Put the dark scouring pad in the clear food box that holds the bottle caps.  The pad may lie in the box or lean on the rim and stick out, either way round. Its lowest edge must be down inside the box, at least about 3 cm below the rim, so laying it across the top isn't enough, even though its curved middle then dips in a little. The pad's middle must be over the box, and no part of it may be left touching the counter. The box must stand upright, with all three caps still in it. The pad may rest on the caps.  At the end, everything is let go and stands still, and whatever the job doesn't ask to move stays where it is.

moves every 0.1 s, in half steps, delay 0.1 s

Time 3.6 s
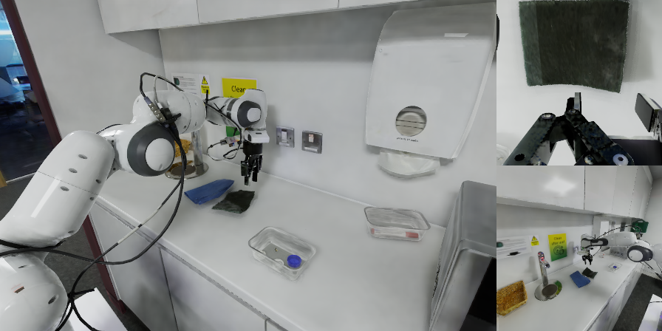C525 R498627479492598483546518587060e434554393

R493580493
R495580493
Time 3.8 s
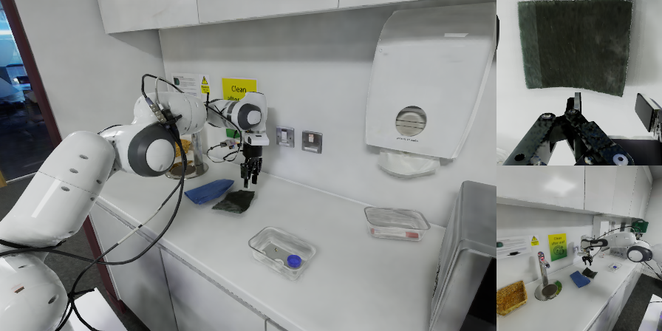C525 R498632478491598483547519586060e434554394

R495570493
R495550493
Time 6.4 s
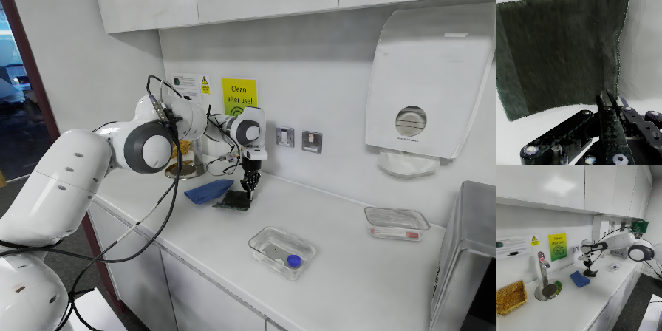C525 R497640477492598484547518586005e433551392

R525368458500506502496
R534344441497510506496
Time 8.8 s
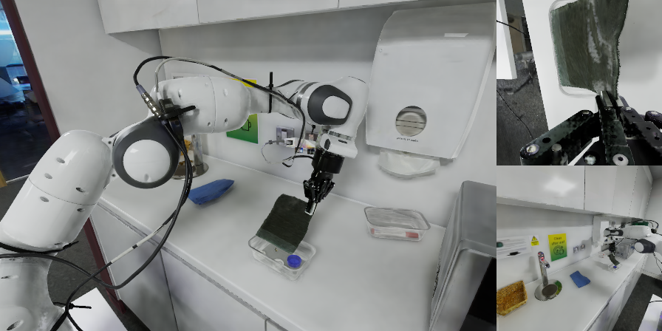C525 R539607401470593480568536564005e452546368

hold
hold
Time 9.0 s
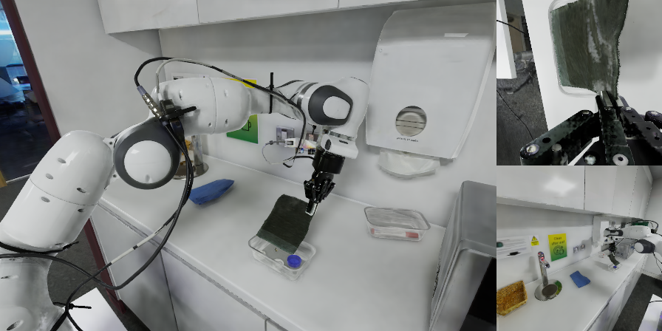C525 R539608401470593480568536564005e452546368

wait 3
R495518503496498499496
R495536505492496501496
R493564507488494502495
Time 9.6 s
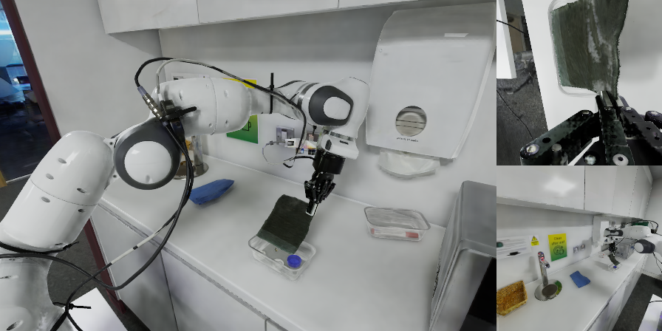C525 R539608401469593479568537564005e452547368

R495590505484492501496
R498588502486494500495
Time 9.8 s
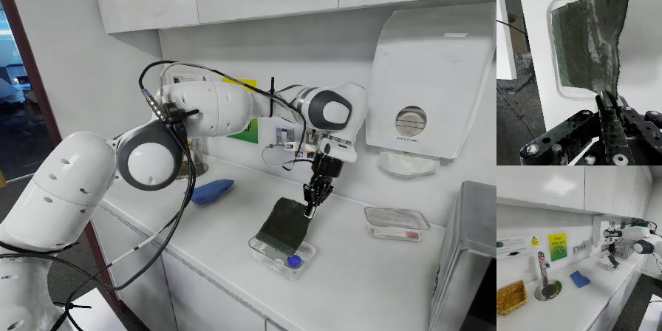C525 R537614402467592477566540564005e453549370

R504580499488496496496
R507556495493498495496
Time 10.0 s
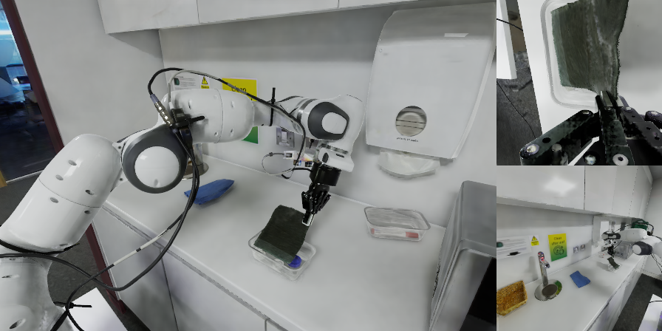C525 R537621403467591474565542564005e453551371

R507536493495498493496
R505518493495498491496
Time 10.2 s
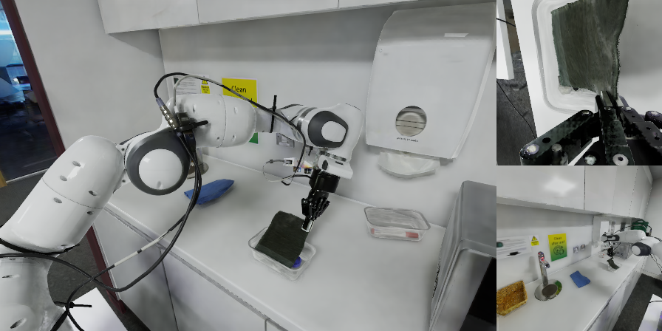C525 R537624403466590473564543563005e454552371

R505510493497498491496
R503506494497498493495
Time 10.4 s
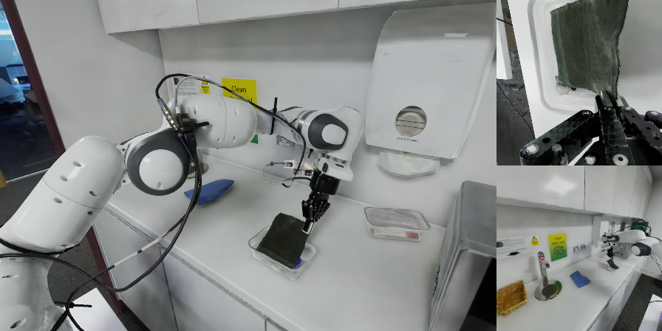C525 R538625403467591473565542563005e454552372

R501502494497498493496
R501502494497498493495
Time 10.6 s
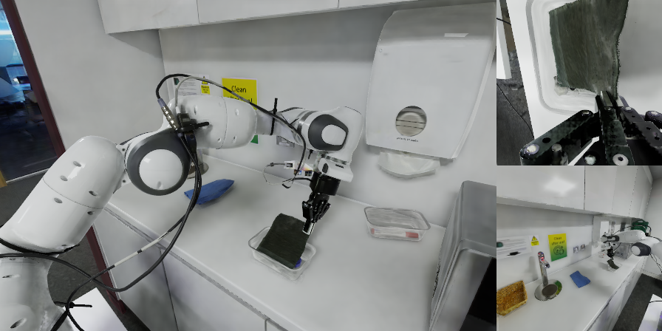C525 R538625403467591473565542563005e454552372

R501502494497498493496
R495502493
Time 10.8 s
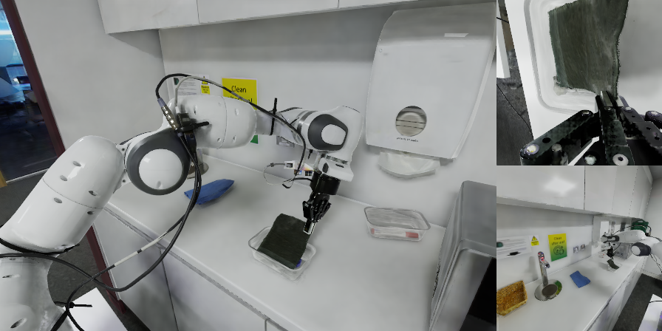C525 R539625403469591473565541564005e453551372

R491504492
R491506492
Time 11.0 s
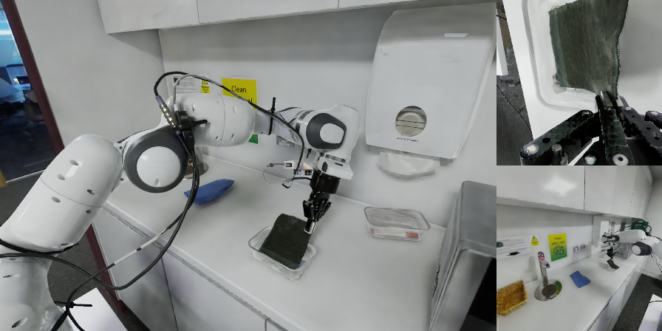C525 R539624403470591472565540564005e452550372

R493506495
R497506495
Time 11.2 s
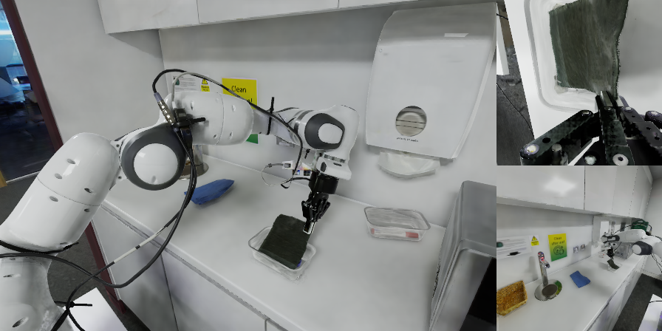C525 R538625402470591472565541564005e452549372

hold
hold
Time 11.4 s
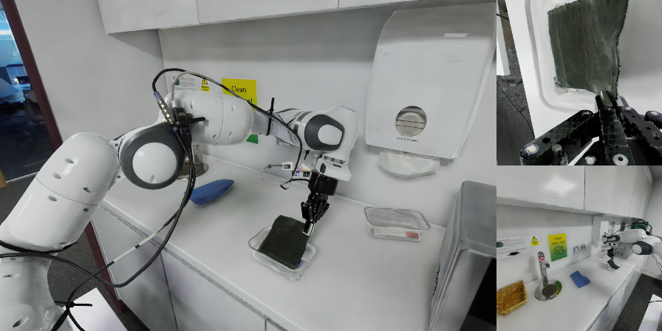C525 R538625402470591472565541564005e451549372

hold
R504498503
